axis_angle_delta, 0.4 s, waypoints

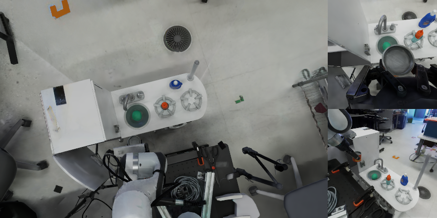R 442 189 285, 54 -1 -84, -4 -100 -2, 63. Camera 497 21 1503, 7 -1 -100, -19 -98 -1

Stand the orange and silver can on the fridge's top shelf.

position: -1.3 14.4 -0.3; rotation: 0.07 -0.35 0.93 31.2; gripper: 2.3
